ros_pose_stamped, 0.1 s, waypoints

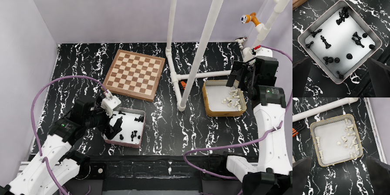R 294 -356 276, 78 -20 -59, -23 -97 3, 92. L 177 166 156, 48 -61 -63, -78 -62 0, 92. Camera -188 22 969, 51 1 -86, 1 -100 -1
right_pose: {position: {x: 0.2944, y: -0.3563, z: 0.2765}, orientation: {x: 0.886, y: -0.096, z: 0.449, w: 0.065}}
right_gripper: {position: 0.0916}
left_pose: {position: {x: 0.1771, y: 0.1660, z: 0.1556}, orientation: {x: 0.813, y: -0.391, z: 0.388, w: 0.189}}
left_gripper: {position: 0.0920}

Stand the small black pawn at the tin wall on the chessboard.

right_pose: {position: {x: 0.2944, y: -0.3561, z: 0.2765}, orientation: {x: 0.886, y: -0.096, z: 0.449, w: 0.065}}
left_pose: {position: {x: 0.1722, y: 0.1509, z: 0.1456}, orientation: {x: 0.787, y: -0.449, z: 0.368, w: 0.207}}
left_gripper: {position: 0.0509}
